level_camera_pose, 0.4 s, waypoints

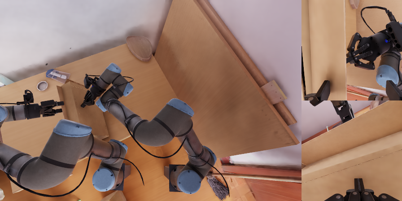R -398 986 316, -69 44 -57, -38 45 81, 1. L -473 907 282, 83 46 32, 43 -89 17, 88. Camera 1986, 1 94 33, 100 -1 0
R400747329431544443462545581001 L382727321583546532543411517088

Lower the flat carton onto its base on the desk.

R406747331431544443462545581000 L388725323
